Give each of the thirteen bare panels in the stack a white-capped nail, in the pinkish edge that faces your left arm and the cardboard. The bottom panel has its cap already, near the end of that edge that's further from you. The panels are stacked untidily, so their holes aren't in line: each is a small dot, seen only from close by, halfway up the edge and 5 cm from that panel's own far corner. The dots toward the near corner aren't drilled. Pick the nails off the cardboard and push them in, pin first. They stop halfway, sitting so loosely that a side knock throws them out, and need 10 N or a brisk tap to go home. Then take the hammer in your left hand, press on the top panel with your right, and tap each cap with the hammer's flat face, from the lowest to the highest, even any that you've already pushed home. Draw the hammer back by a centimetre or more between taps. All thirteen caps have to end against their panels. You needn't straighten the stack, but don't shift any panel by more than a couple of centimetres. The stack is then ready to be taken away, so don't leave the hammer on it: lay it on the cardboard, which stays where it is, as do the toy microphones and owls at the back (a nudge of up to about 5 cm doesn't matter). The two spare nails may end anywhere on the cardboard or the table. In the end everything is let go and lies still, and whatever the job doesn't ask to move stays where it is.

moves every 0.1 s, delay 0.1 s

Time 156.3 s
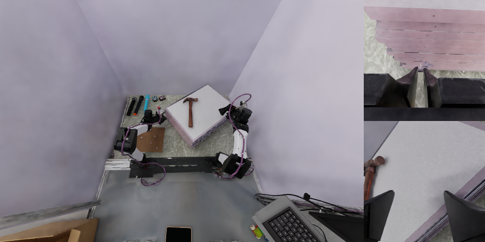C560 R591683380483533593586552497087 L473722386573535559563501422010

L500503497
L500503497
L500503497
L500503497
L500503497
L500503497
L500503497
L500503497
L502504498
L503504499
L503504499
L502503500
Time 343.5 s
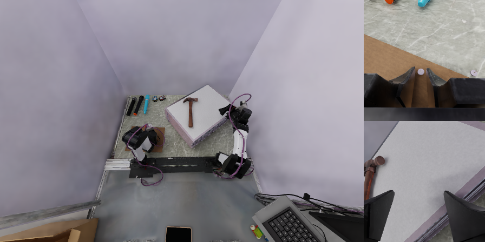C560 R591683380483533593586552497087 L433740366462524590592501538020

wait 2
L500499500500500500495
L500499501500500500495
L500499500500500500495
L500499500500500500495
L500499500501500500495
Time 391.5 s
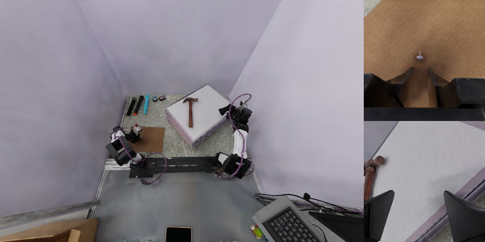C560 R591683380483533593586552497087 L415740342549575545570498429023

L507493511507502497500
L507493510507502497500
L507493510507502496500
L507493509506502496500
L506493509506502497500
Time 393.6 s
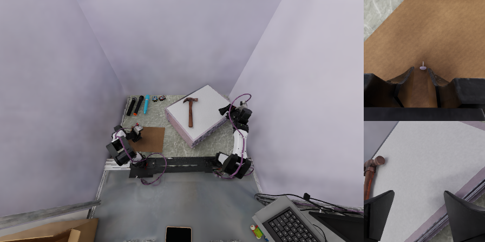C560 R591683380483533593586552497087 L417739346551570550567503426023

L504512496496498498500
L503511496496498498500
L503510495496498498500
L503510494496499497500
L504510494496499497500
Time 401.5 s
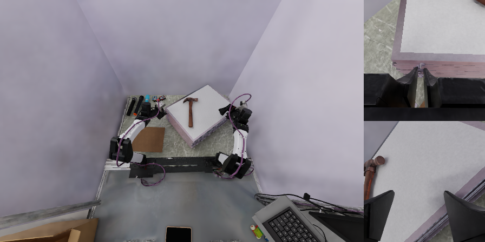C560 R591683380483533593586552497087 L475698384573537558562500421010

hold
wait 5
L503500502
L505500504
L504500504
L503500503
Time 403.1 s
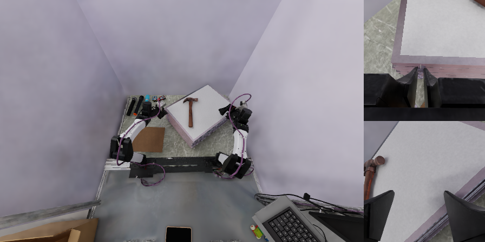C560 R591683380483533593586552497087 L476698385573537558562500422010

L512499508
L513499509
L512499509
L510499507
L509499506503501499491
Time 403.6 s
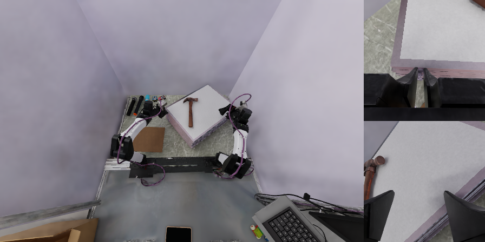C560 R591683380483533593586552497087 L477698386572538558563499422010

L509499506503501499491
L509499506503501499491
L509499506503501499491
L509499506503501499491
L509499506503501499491
L509499506503501499491
L509499506503501499491
L509499506503501499491
L509499506503501499491
L509499506503501499491
L507499505503501499514
L505499503503501499510
L505499503503501499509
L508499500502503499500
L507498496502505498528
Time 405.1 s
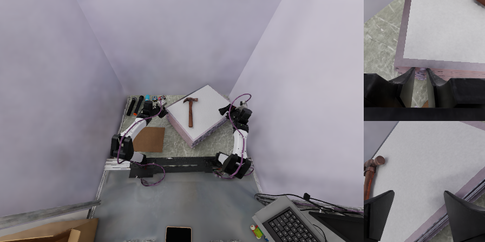C560 R591683380483533593586552497087 L477698387571539559565500424020

L504497492502506498528
L493490486500502499522
L484484477497499498500
L484459486498488497500
L486435498501477496500
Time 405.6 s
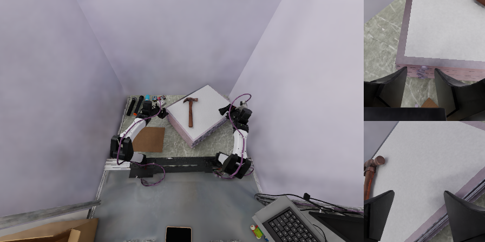C560 R591683380483533593586552497087 L474695384569538561566499425047

L509442509502471495500
L528460513501469495500
L542492509497468495500
L541507514496465495500
L539509522498461495500
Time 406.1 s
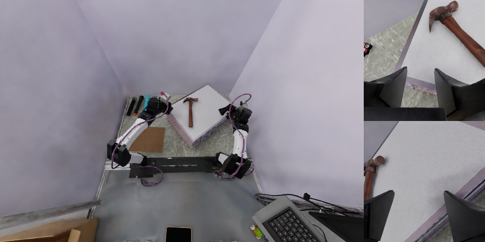C560 R591683380483533593586552497087 L490680385553535577583497444047

L539503525501459494500
L544494526505458493500
L548489526507458492500
L552491524507464492500
L552498520505471494500
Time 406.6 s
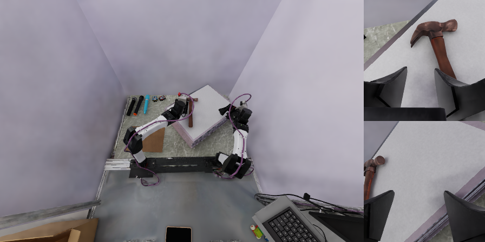C560 R591683380483533593586552497087 L518682392524532592597492477047

L527509512502479498500
L505516506500485502500
L486515502499489504500
L483507503500492503500
L486505503500494503500
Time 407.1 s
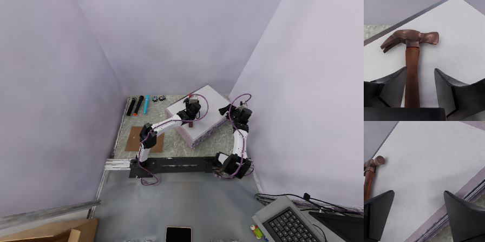C560 R591683380483533593586552497087 L529684394512529595599489490047

L487506503499495503500
L488506503499496503500
L488506503499496503500
L489506502499497503500
L491506502499497503500
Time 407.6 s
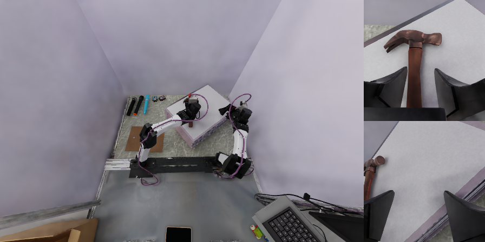C560 R591683380483533593586552497087 L527684394510529595599490493047

L493505501499498503500
L496505500
L499504499
L500503499
hold
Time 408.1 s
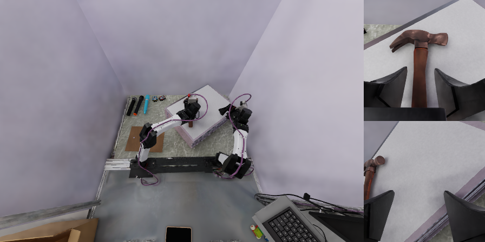C560 R591683380483533593586552497087 L526685395507530595600492495047

hold
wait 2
L501510500501501499500
L502520500
L502523500
L504513501502501496500
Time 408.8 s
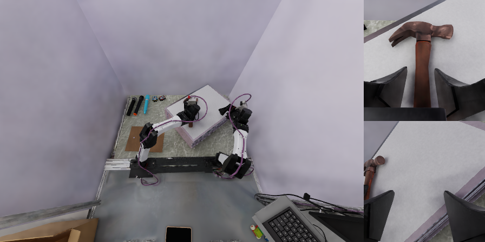C560 R591683380483533593586552497087 L524694394506533594600496495047

L507502503504501494500
L506502503503501495500
L505503502502501496500
L504503501501502498500
L504503501
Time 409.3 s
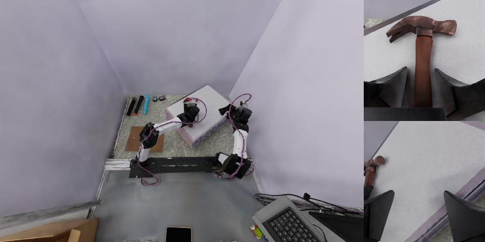C560 R591683380483533593586552497087 L525694395506529595600492496048

L503504500
L503504499
L503504500
L503504499
L502504499
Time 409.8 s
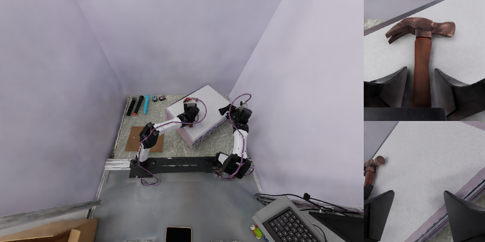C560 R591683380483533593586552497087 L525694395507528596599491496048

L502504499
L501504499
L500504499
L500504499
L500504498
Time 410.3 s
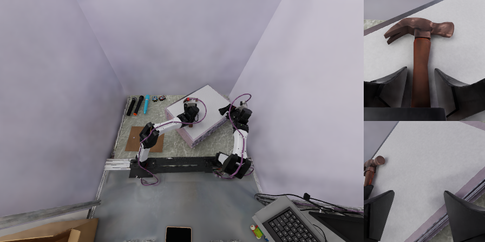C560 R591683380483533593586552497087 L526694395508528596599491495048

L500504498499500501460
L499504499499500501460
L498504499499499501463
L498504499499499502470
L498504499499500502469
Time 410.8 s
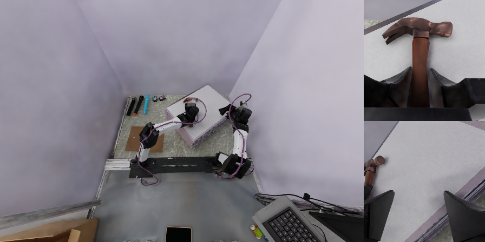C560 R591683380483533593586552497087 L526694395509528596599490494032

L498504499499500501469
L498504499
L498504499
L498504499
L498504499
L498504499
L498504499
L498504499
L498504499
L498504499
L498504499
L498504499
L498504499
L498504499
R500500500500500500460 L498498498498500502490
R500500500500500500460 L497492498498499502490
R500500500500500500460 L492480496498497502490
R500500500500500500460 L486467494498494501490
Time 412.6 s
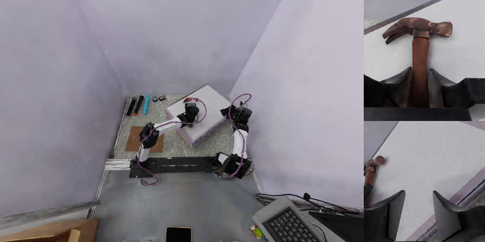C560 R591683380483533593586552497044 L526694395509529595599490494032

R500500500500500500460 L468465484498489501490
R500500500500500500470 L450464474498484500490
R497504499493500494492 L432464464498480501490
R495508498486501488500 L419463459499476501490
R484506498478498483500 L413464458500474502490
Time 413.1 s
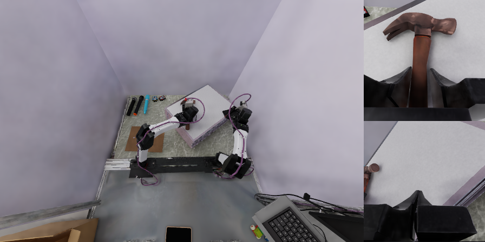C560 R591684380484537591587549495000 L515693385501542591600494501032

R474503497473494480500 L412464461501473501490
R469505494469491478500 L411465462502472501490
R467510489465489477500 L410466462502472501490
R468514485463487476500 L410468462502472502490
R468515482463485475500 L410469462502473503490
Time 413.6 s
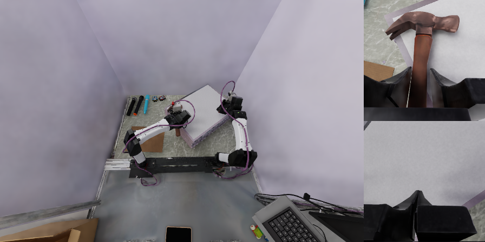C560 R575680384482565574596527499000 L490691368481553583597499522032

R470514479464483474500 L413473463500476503490
R471512477464482474500 L416477463498479503490
R472511485471483478500 L439496475494485498490
R473511492477485482500 L464514487489491491490
R487519488483490487500 L482534499486494488490
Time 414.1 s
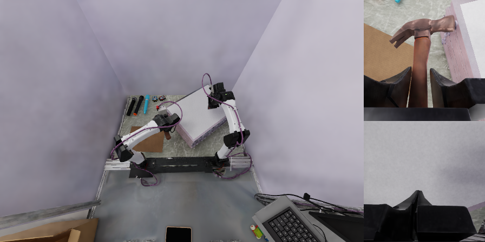C560 R557682386486588546598506518000 L464694353463565566591510541032

R499524485488495490500 L499539511489495484490
R508525480490498493500 L509529521498496485490
R510524481492499494500 L515519529506497487490
R508514486496500496500 L520511533511499491490
R507506490 L521508534513499493490
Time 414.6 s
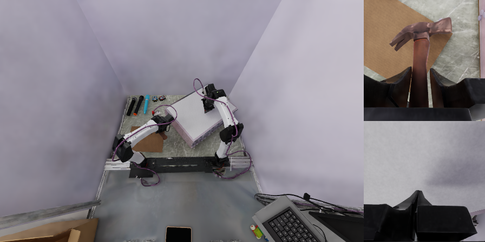C560 R556693382491595531597502522000 L460714350465582545588513545032

R506501492 L518501532514499496490
R506500492501500498500 L514497529513499497490
R505498494 L511489527514499497490
R505497495 L510483526514499497490
R505497495 L510480525515499497490
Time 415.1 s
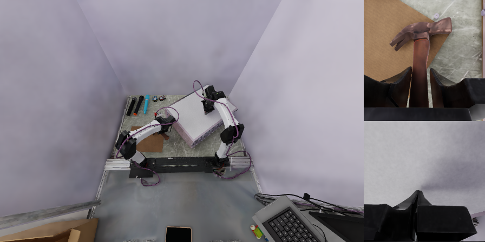C560 R556694381491595531597502522000 L462721351465583544588514545032

R505497495 L510479525515499497490
R505497495 L510479525515499497490
R505497495 L509479526515499497490
R504498495 L508479525514499497490
R503498495 L506480523513499498490
